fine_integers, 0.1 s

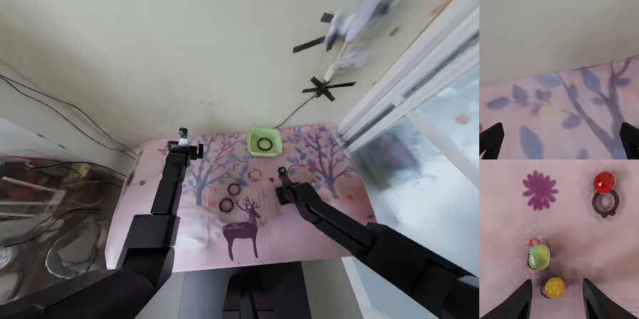R 385 -166 13, 26 7 -96, 29 -96 0, 42. L 602 262 85, 84 7 -54, -2 -99 -15, 99. Base. Camera 218 25 612, 50 0 -87, 0 -100 0
38498,-16648,1329,-30463,-4483,-4143,4157,60219,26230,8532,-26501,1325,-14288,9889,0,0,0

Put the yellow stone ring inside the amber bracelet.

38530,-16648,1343,-30462,-4482,-4149,3910,60214,26248,8534,-26502,1321,-14287,9889,0,0,0
